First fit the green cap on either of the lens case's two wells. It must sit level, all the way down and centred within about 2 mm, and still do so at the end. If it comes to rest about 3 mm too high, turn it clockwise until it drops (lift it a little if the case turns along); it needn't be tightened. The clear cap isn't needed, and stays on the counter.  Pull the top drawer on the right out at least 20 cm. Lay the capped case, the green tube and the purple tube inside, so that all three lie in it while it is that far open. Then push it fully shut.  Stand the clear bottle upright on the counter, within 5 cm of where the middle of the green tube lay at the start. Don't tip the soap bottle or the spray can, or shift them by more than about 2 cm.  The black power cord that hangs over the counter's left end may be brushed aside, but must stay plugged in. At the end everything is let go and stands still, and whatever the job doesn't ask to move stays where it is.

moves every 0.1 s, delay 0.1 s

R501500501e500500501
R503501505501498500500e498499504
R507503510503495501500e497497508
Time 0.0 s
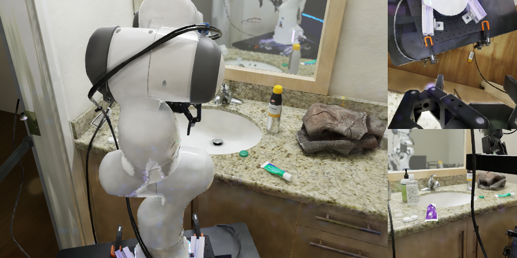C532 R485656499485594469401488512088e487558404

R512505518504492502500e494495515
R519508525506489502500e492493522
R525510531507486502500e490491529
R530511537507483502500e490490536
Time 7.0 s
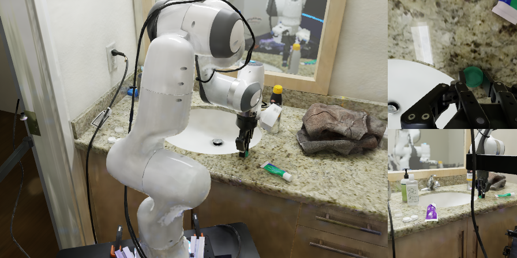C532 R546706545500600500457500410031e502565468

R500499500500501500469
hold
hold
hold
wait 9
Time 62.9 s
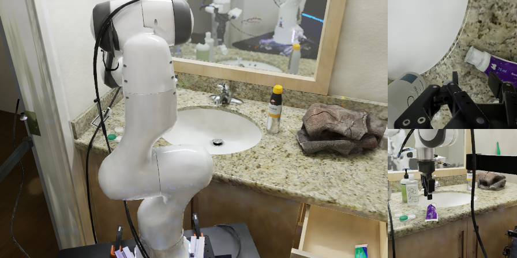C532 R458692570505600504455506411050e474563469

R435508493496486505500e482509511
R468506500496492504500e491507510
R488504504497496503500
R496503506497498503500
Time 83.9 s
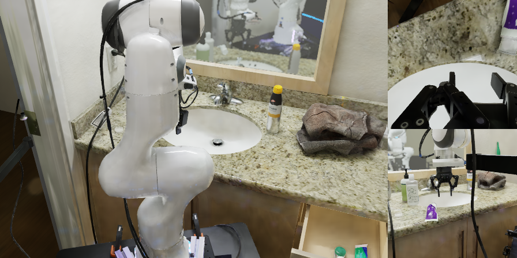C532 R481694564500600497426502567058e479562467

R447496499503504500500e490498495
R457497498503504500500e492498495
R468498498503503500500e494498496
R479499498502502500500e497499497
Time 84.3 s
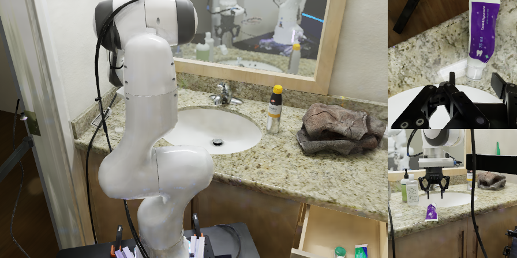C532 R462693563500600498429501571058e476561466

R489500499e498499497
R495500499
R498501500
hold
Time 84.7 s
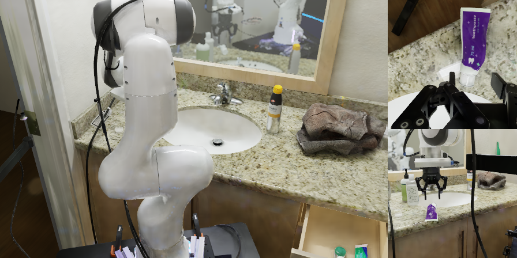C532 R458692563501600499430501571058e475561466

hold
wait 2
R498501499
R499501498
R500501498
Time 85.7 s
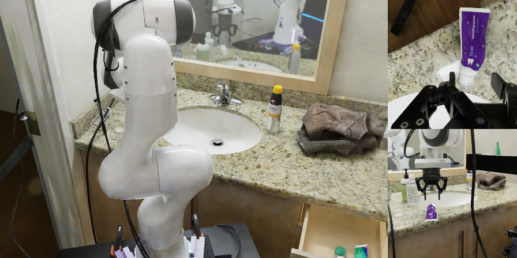C532 R458693563500600500430500572058e475561466

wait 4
R499511500500502500500
R500522500500504500500
R500528500500503500500
R500532501
R499532503
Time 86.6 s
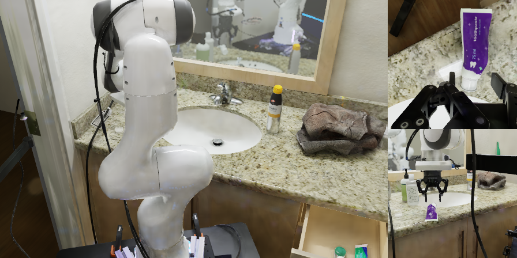C532 R458696562500600500432500573058e475562467

R499531505
R499523506
R499516506
R499510506500501500460
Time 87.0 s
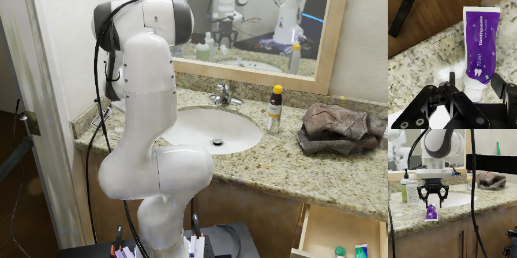C532 R458703561500600500432500573058e474564470

R498506506500501500460
R498505506500501500460
R499504505500501500460
R499503504500500500464
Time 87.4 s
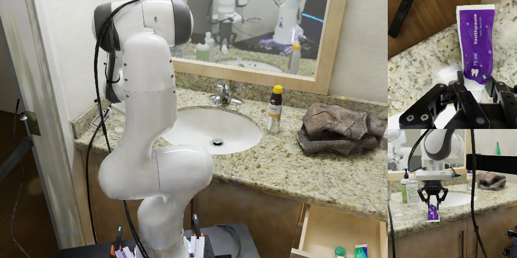C532 R458704562500600500433500574032e474564472

R500503502499500500473
R500503501499500500475
R500503500499500500475
R500503499499500500475
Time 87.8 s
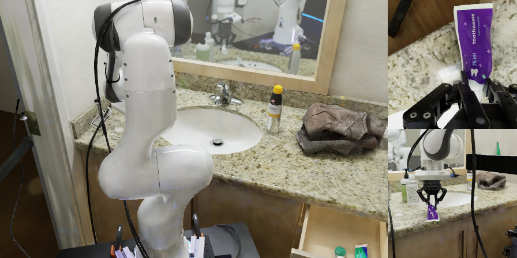C532 R458704563500600501433500574025e473565472

R500503499
R500503498
R501503498
R501502498
R501489498
R501475498
R501462497
R501449496
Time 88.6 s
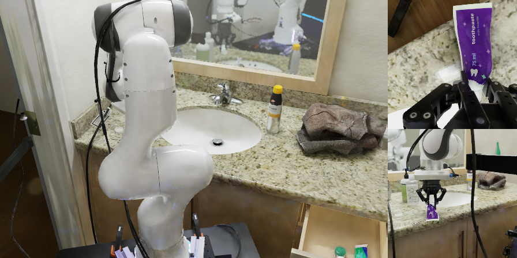C532 R458703564500600501433500574025e474565472

R501454494
R501463492
R501475490
R501483489
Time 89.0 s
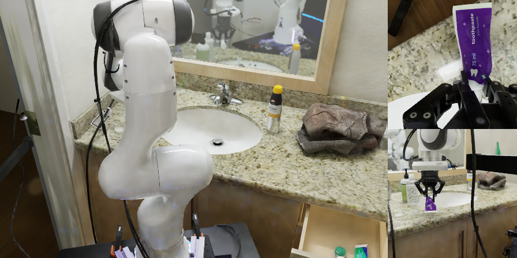C532 R458695566500600501433500574025e474563469

R501487489
R501487489
R501487491
R501489492
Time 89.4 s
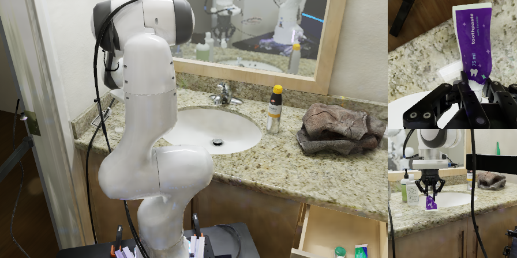C532 R458693565501600500433500574025e474562467

R501494493
R500498495
R500502497
R500503500
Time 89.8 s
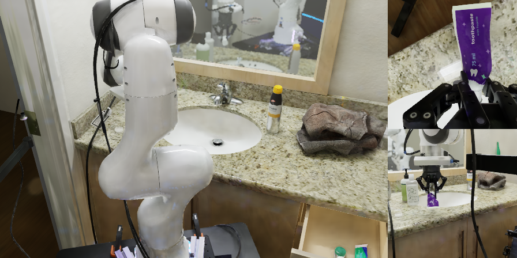C532 R458691563500600500433500574025e475561464

R499503502
R499502503
R499501504
R499501504
R499501504
R499501504
R499501504
R499501504
R513504498
R526506492
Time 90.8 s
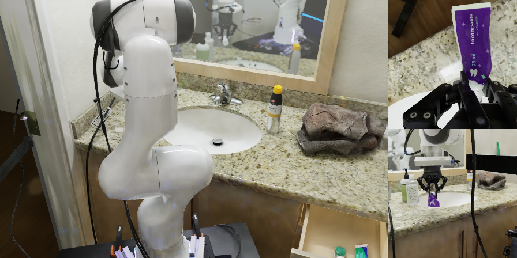C532 R458691562501600500433501574025e475560464

R537509487
R545511482
R548510477
R546508475
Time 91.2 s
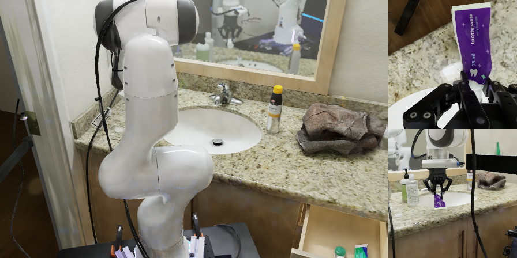C532 R466694561501600499433501574025e477560464

R545505472
R544502471
R543501471
R544500470
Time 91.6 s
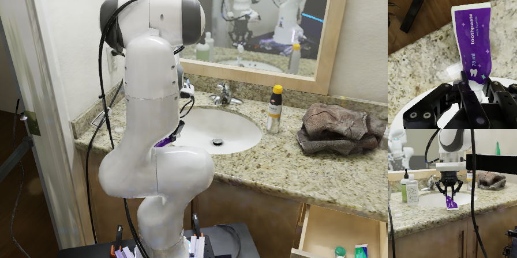C532 R482698555501600498433502574025e480559462

R544499470
R543499470
R542498469
R542497469
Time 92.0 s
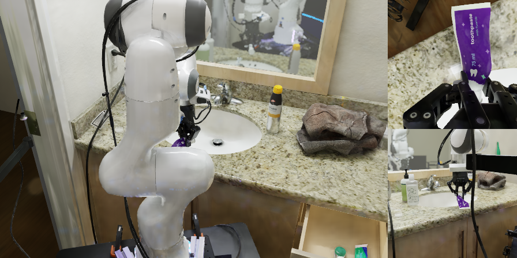C532 R495699548501600498433502574025e483558459

R541496469
R541494469
R541493469
R540493469
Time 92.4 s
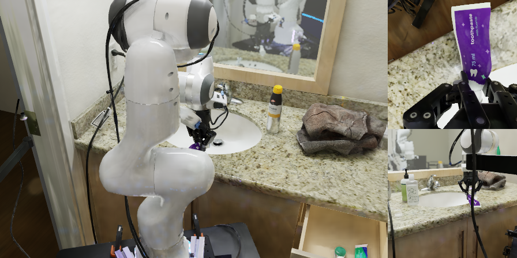C532 R507699542500600498433501574025e486557456

R540492468
R540491468
R541490468
R541489467
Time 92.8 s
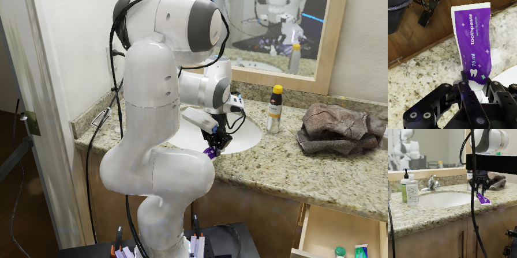C532 R521698534499600499434500575025e489556451

R541489466
R540488466
R539487465
R539486464
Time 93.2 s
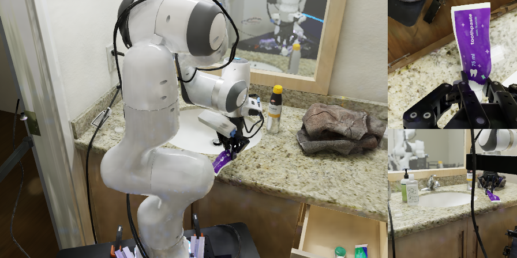C532 R532696528499600500434499575025e490556448

R538486463
R525488470
R524488470
R525487469
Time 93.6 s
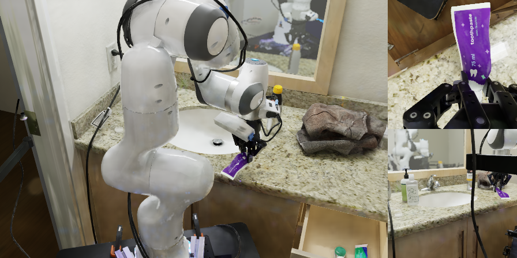C532 R545694520500600502434499575025e492555443

R531485465
R525487471
R527485470
R529484470
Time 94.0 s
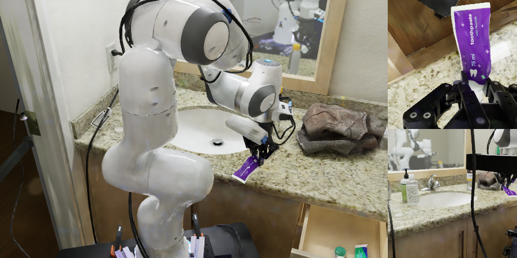C532 R554691513500600502434499575025e493555440

R534483467
R527486473
R528486471
R529486470498498500490
